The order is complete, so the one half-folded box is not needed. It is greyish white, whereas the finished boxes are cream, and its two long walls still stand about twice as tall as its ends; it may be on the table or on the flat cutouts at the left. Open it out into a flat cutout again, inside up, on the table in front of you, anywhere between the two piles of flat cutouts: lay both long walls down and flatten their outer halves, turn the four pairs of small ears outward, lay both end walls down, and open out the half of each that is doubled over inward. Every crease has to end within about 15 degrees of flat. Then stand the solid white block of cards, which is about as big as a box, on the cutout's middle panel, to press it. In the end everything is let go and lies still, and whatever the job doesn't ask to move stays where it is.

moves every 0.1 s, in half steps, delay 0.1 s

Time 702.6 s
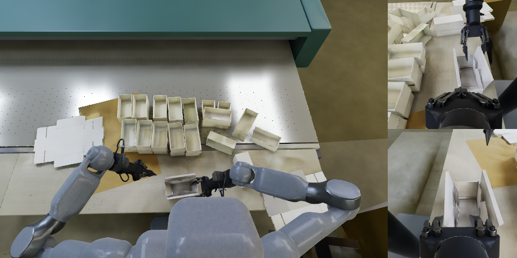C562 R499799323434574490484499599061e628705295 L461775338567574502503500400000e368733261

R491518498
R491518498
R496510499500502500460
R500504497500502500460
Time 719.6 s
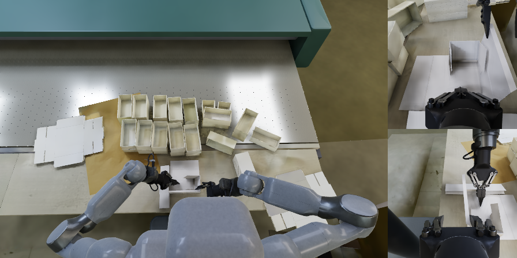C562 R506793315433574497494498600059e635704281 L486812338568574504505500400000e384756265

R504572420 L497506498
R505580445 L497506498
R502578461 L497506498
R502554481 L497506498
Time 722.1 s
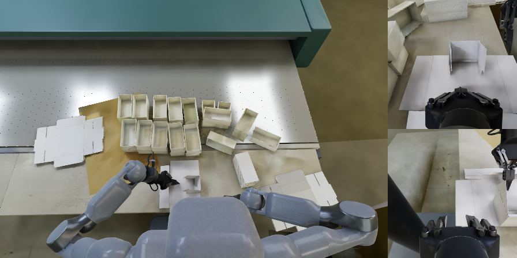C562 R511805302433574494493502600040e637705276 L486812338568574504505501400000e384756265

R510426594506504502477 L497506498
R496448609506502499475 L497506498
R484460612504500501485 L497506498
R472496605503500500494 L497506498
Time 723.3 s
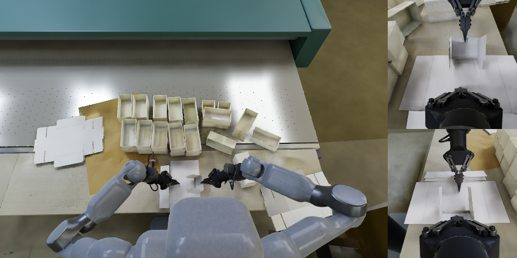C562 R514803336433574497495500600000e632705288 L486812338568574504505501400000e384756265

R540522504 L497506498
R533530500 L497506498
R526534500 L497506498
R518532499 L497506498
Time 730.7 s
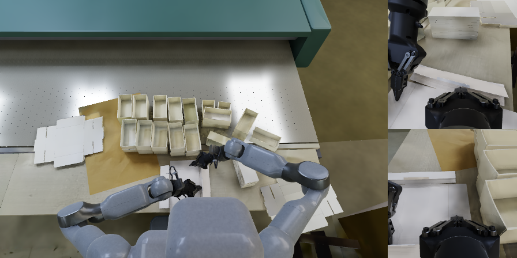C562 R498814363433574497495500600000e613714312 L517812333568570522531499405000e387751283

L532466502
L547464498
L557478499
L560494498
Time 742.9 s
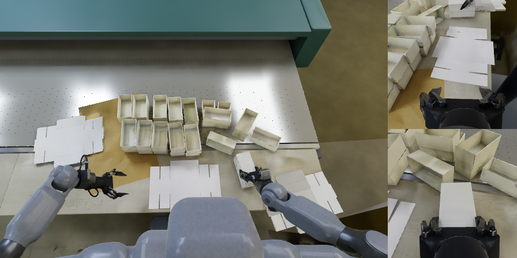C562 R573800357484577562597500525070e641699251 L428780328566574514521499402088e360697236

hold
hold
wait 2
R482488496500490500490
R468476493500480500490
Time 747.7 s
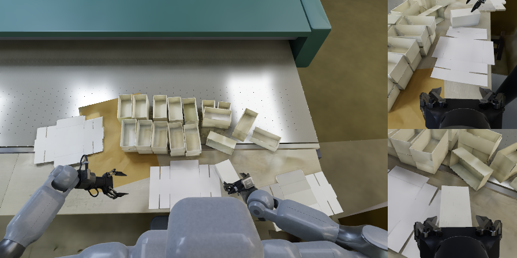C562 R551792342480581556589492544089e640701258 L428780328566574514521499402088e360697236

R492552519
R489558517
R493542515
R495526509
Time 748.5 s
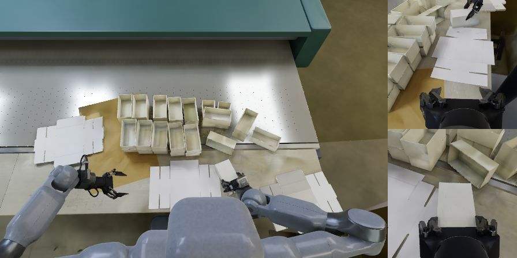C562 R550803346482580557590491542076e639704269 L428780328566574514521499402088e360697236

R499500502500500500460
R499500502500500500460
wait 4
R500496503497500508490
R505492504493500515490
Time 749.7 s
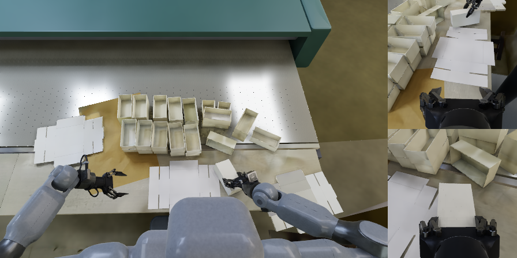C562 R550801346464580548589514543074e640701258 L428780328566574514521499402088e360697236

R536484518485504536490
R538486522483506538490
R539490525485506539490
R539492525486504537490
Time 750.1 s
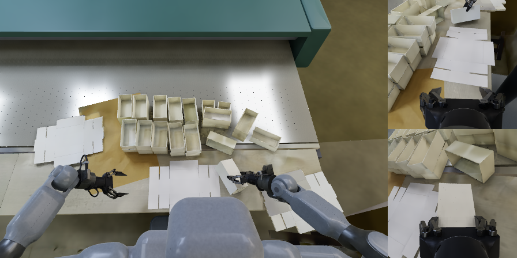C562 R554799347442572537581545539074e641699251 L428780328566574514521499402088e360697236

R535496520483502538490
R529498518482502539490
R528504519483502538490
R526508515482502536490
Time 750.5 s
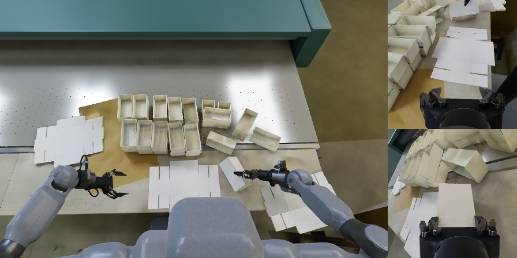C562 R559798350423557530564570531074e641700256 L428780328566574514521499402088e360697236

R520510513484502533490
R516508512487500530490
R511508509490500523490
R508506509492500517490
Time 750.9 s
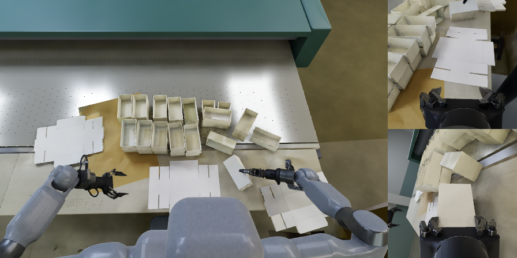C562 R563800352412541525546586522074e639703267 L428780328566574514521499402088e360697236

R502502507495500509490
R499500504
hold
hold
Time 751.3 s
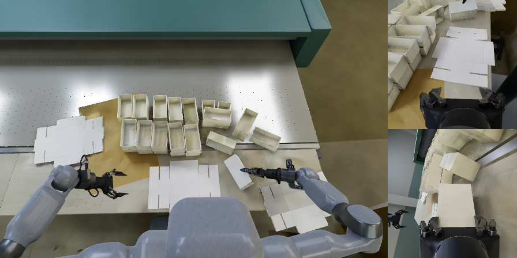C562 R564800353410536524541589519074e638705271 L428780328566574514521499402088e360697236

hold
R500498503502500501517
R500498503502500501517
R499498502500500500514
R501500498501500498505
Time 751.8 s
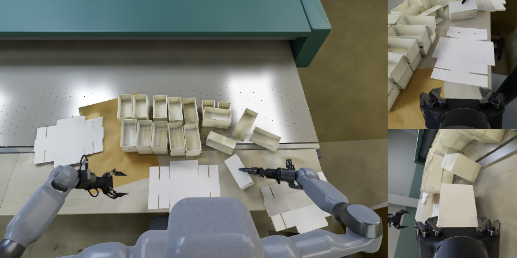C562 R564800353410536524541589519087e638705271 L428780328566574514521499402088e360697236

hold
hold
hold
R513498505
R526498512
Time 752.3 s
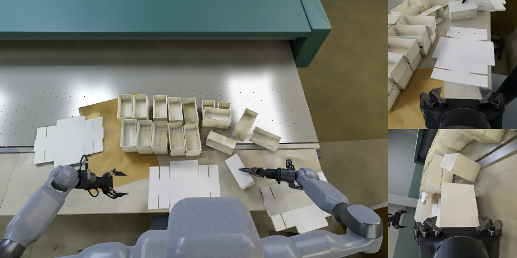C562 R564800353410536524541589520089e638705271 L428780328566574514521499402088e360697236

R535502517
R534500519
R534500519
R535500520
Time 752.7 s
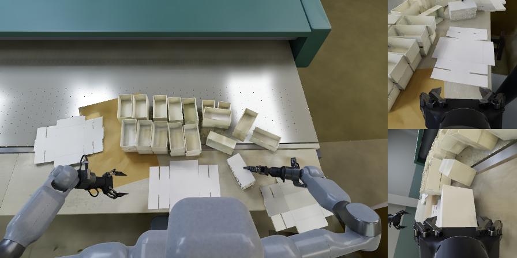C562 R570799355410536524540589520089e638706272 L428780328566574514521499402088e360697236

R523504510
R509506505
R500504500
R500504500
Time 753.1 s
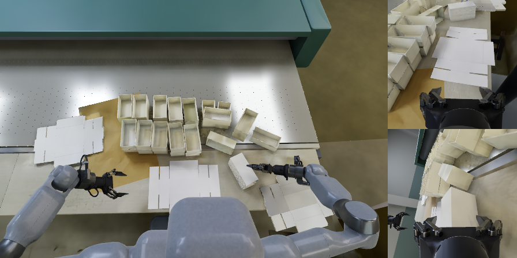C562 R574799358410536524541589520089e637706273 L428780328566574514521499402088e360697236

R501504498
R501504498
R501504498
R500504500
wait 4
R498492499503500490500
R495484496508500481500
R488464499518500471500
R485464496525500461500
R482456494529500457500
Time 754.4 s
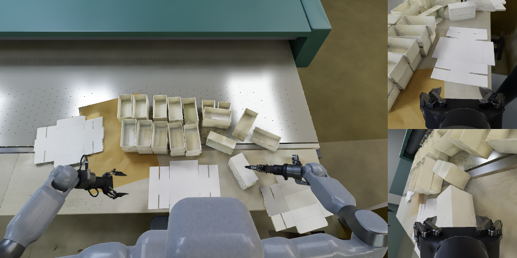C562 R573799357419552527558577526089e639702264 L428780328566574514521499402088e360697236

R482458494530500452500
R481458492530500452500
R479462488530498452500
R480468487526498454500
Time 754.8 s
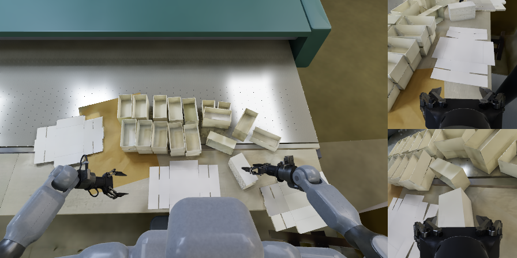C562 R572794356442571540581544538089e641699247 L428780328566574514521499402088e360697236

R480470487524498456500
R481476488521498463500
R483482486517498472500
R489490491508498486500
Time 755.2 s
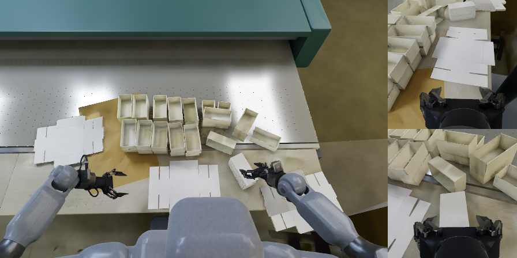C562 R571790355466578552590511543089e640699240 L428780328566574514521499402088e360697236

R489496491
hold
hold
R494526501
R491550505
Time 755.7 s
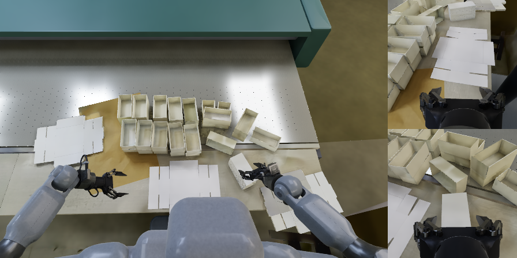C562 R570789354468578554590506543089e640699241 L428780328566574514521499402088e360697236

R488572503
R488576503
R490560500
R493542499
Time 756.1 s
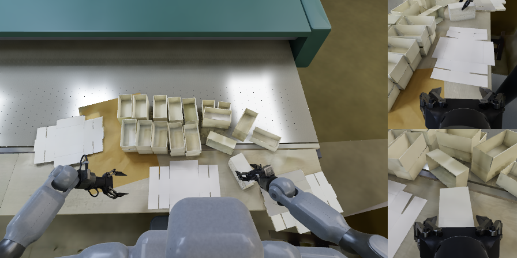C562 R568801356468578554590506543089e641699249 L428780328566574514521499402088e360697236

R496518502498498499460
R498508499498498499460
R498502499500500500460
R500502500500500500460
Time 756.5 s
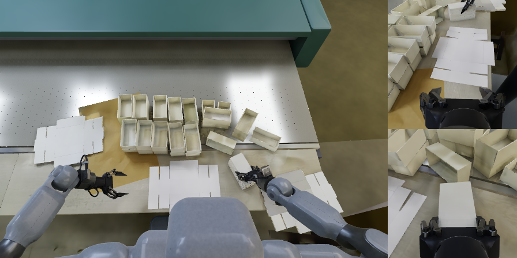C562 R567804356468578553590506544070e641700252 L428780328566574514521499402088e360697236

R500502500500500500460
R500502500500500500460
hold
R500492500
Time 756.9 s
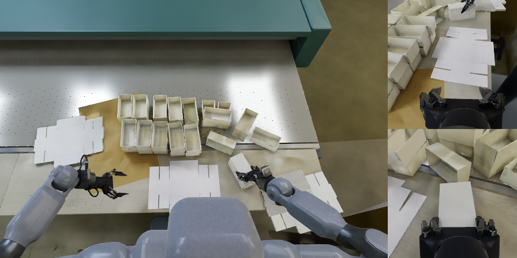C562 R567804356468578553590506544069e641700252 L428780328566574514521499402088e360697236

R500482500
R500474500
R498466506
R494470511
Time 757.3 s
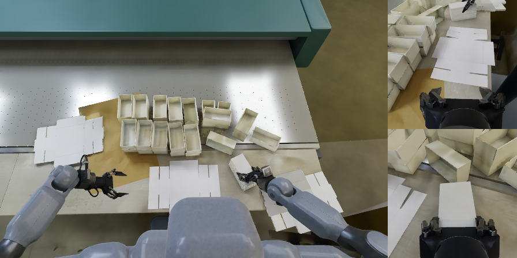C562 R568803355469580552590506544068e641699251 L428780328566574514521499402088e360697236

R493478512
R494486508
R494486508
R494486508
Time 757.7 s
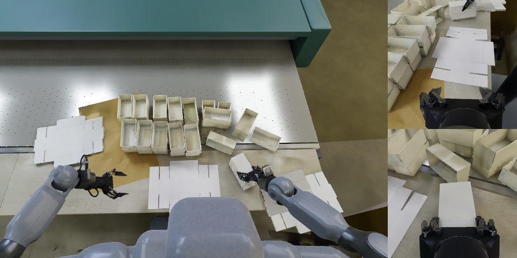C562 R568801355469579552590506544068e641699250 L428780328566574514521499402088e360697236

R497490508
R499494504
R499496502
hold
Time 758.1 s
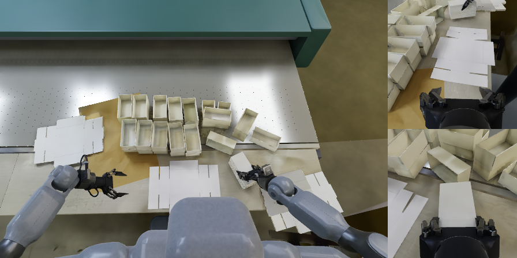C562 R567800356469579553590506544068e641699250 L428780328566574514521499402088e360697236

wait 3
R477494494500488500490
R453486489500476500490
R424484484500464500490
R408486481502456501490
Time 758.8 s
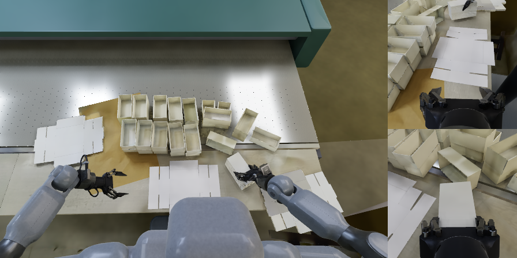C562 R561798354463579549584506554068e641700251 L428780328566574514521499402088e360697236

R400492478502454501490
R404498476500456500490
R406502477498456499490
R403502478498454499490
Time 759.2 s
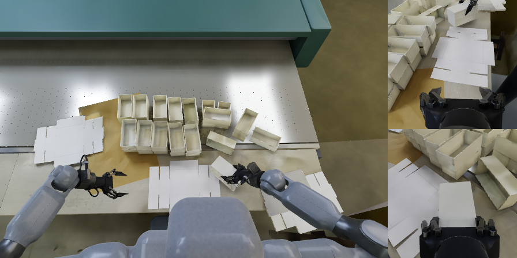C562 R542797349449578535563506578068e640701262 L428780328566574514521499402088e360697236

R402500479500454500490
R403500478500454500490
R402502477500454500490
R402502477500454500490
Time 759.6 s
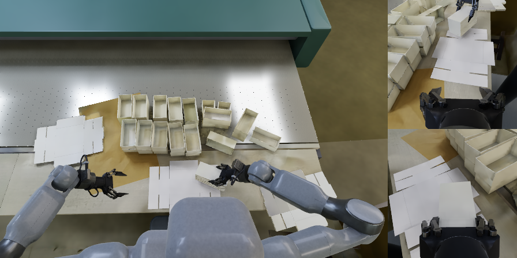C562 R522797344440578516534507594068e636702279 L428780328566574514521499402088e360697236

R403502475500454500490
R403502475500454500490e435484612
R403510475500464500490e432486604
R407520476500476497490
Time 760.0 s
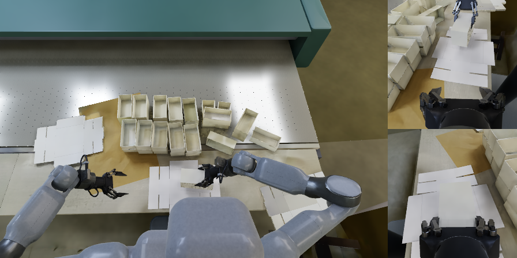C562 R503797339437578498504506600068e626702298 L428780328566574514521499402088e360697236

R424530477498488499490
R443538479498494499490
R471530488
R489520491e484494518
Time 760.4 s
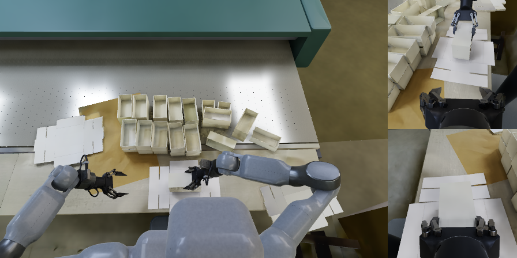C562 R490802336438578493496506600068e616704311 L428780328566574514521499402088e360697236

R500516497e489486511
R506518499
R504512498
R504508498
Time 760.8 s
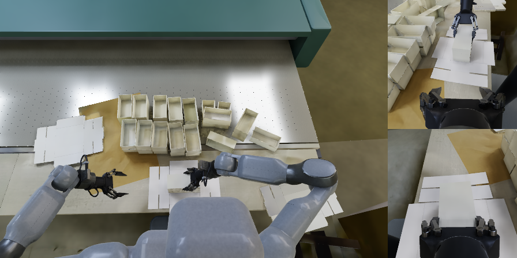C562 R489804336438578493495506600068e614703313 L428780328566574514521499402088e360697236

R504508498
R502506497
R502506497
R504506498
R502506497
R501504498
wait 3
R501502498500500500522
